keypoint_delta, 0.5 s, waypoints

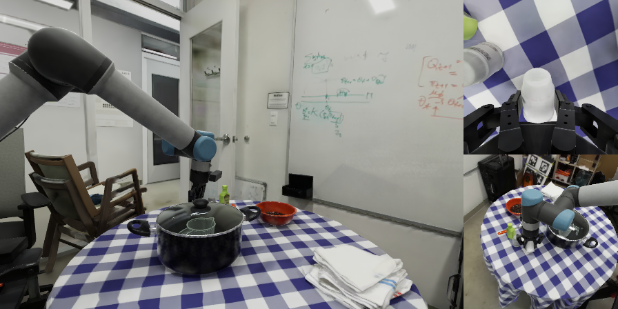R -138 321 869, -13 99 2, -22 -1 -98, 40. Camera 369, 0 12 99, 100 -2 0

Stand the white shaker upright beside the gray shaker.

R412513540652462427670462505
